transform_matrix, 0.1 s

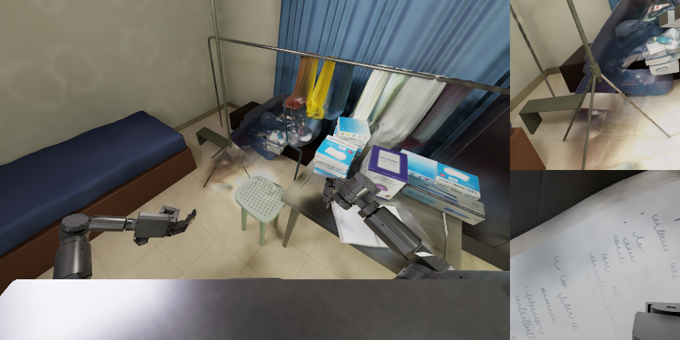R 514 -388 56, -27 16 -95, -37 90 25, 123, tips -60 -28 152, -102 -169 146, -78 -189 142, -6 -90 64. L 447 382 59, 82 31 -47, 32 -95 -7, 129, tips -62 47 147, -95 192 126, -74 219 119, -11 105 32. Base. Camera 57 0 746, 69 0 -72, 0 -100 0
right matrix: -0.891 -0.368 -0.266 0.514 -0.416 0.896 0.157 -0.388 0.180 0.251 -0.951 0.056; gripper: 0.123; thumb: -0.060 -0.028 0.152; index: -0.102 -0.169 0.146; middle: -0.078 -0.189 0.142; ring: -0.006 -0.090 0.064
left matrix: 0.468 0.318 0.824 0.447 0.091 -0.945 0.313 0.382 0.879 -0.072 -0.472 0.059; gripper: 0.129; thumb: -0.062 0.047 0.147; index: -0.095 0.192 0.126; middle: -0.074 0.219 0.119; ring: -0.011 0.105 0.032
base: 0.000 0.000 0.000

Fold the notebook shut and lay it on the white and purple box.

right matrix: -0.891 -0.367 -0.266 0.514 -0.416 0.896 0.157 -0.388 0.181 0.251 -0.951 0.055; gripper: 0.124; index: -0.103 -0.170 0.146
left matrix: 0.469 0.318 0.824 0.447 0.093 -0.946 0.312 0.382 0.878 -0.070 -0.473 0.059
